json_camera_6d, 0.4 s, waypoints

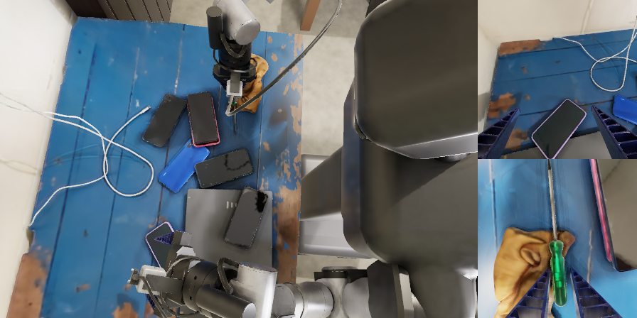R -17 -210 967, -2 49 87, -100 -3 0, 29. L -194 232 683, -80 -5 60, 22 -95 21, 103. Camera 917, 1 -22 -97
{"right": {"position": [-0.017, -0.210, 0.967], "rotation": [-0.024, 0.873, -0.486, -1.000, -0.029, -0.003], "gripper": 0.029}, "left": {"position": [-0.194, 0.232, 0.683], "rotation": [-0.562, -0.302, -0.770, 0.217, -0.952, 0.215], "gripper": 0.103}}

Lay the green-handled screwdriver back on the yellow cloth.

{"right": {"position": [-0.014, -0.208, 0.918], "rotation": [-0.037, 0.869, -0.494, -0.999, -0.041, 0.002], "gripper": 0.029}, "left": {"position": [-0.194, 0.232, 0.683], "rotation": [-0.562, -0.302, -0.770, 0.217, -0.952, 0.215], "gripper": 0.103}}
